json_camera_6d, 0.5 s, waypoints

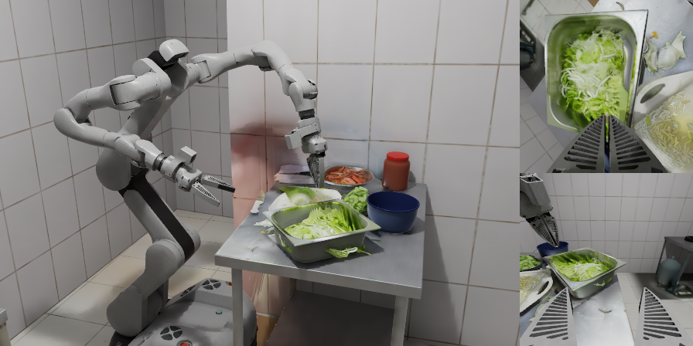R -119 78 1663, 88 44 -19, -35 31 -88, 119. L 213 39 1757, 19 97 13, -46 -3 89, 5. Camera 828, 0 -94 -34
{"right": {"position": [-0.119, 0.078, 1.663], "rotation": [0.334, -0.840, -0.427, -0.349, 0.311, -0.884], "gripper": 0.119}, "left": {"position": [0.213, 0.039, 1.757], "rotation": [-0.868, 0.232, -0.439, -0.457, -0.026, 0.889], "gripper": 0.005}}

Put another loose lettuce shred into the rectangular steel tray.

{"right": {"position": [-0.119, 0.078, 1.663], "rotation": [0.334, -0.840, -0.427, -0.349, 0.311, -0.884], "gripper": 0.119}, "left": {"position": [0.214, 0.039, 1.753], "rotation": [-0.860, 0.242, -0.448, -0.466, -0.020, 0.884], "gripper": 0.004}}
